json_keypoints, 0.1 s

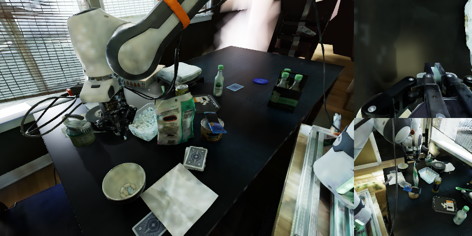R 589 257 99, -2 -1 -100, -15 -99 2, 10. Camera 185 486 467, 50 -64 -58, -80 -59 -3
{"arm": {"points": [591.8, 258.2, 218.6, 591.3, 271.6, 98.4, 586.9, 241.8, 98.9]}}

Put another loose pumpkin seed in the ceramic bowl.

{"arm": {"points": [561.8, 290.6, 233.5, 563.5, 300.2, 113.5, 558.7, 280.8, 113.6]}}
